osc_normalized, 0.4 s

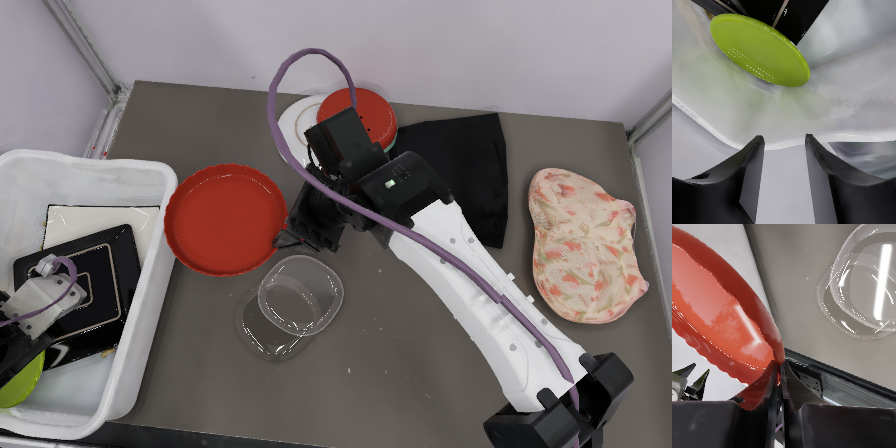R 348 102 206, 15 58 -80, -21 -77 -60, 3. L 140 441 200, 17 26 -95, -53 -79 -31, 36. Camera 124 4 770, 41 4 -91, 10 -99 1

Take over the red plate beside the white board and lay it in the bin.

[0.001, 0.000, -0.003, 0.000, 0.000, 0.000, 1.00, 0.009, -0.011, 0.005, 0.005, 0.000, -0.022, 0.18]
